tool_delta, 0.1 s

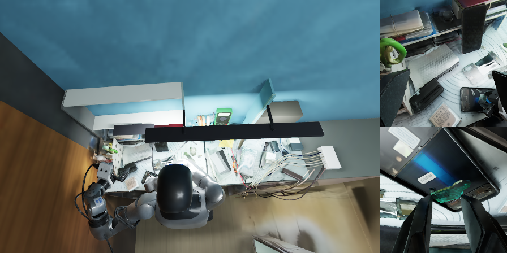R -217 1012 143, -15 94 30, -90 0 -44, 27. L -323 788 166, 25 58 77, 95 -1 -30, 82. Camera 1046, 0 91 42, 100 1 0

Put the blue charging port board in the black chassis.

R500500501500500500489 L500500500
